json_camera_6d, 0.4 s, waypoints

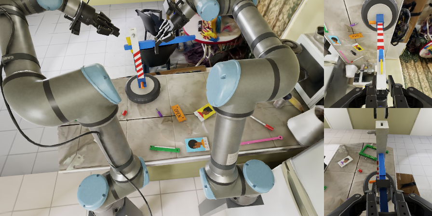R -20 -332 925, -69 49 53, -16 -82 55, 30. L -206 -344 852, 74 27 61, -17 -81 56, 27. Camera 945, -3 -56 -83
{"right": {"position": [-0.020, -0.332, 0.925], "rotation": [-0.709, -0.291, -0.642, -0.162, -0.820, 0.549], "gripper": 0.030}, "left": {"position": [-0.206, -0.344, 0.852], "rotation": [-0.650, 0.520, 0.554, -0.170, -0.810, 0.561], "gripper": 0.027}}

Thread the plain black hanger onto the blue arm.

{"right": {"position": [-0.024, -0.331, 0.926], "rotation": [-0.709, -0.292, -0.642, -0.161, -0.820, 0.550], "gripper": 0.000}, "left": {"position": [-0.206, -0.344, 0.852], "rotation": [-0.650, 0.520, 0.554, -0.169, -0.810, 0.561], "gripper": 0.026}}
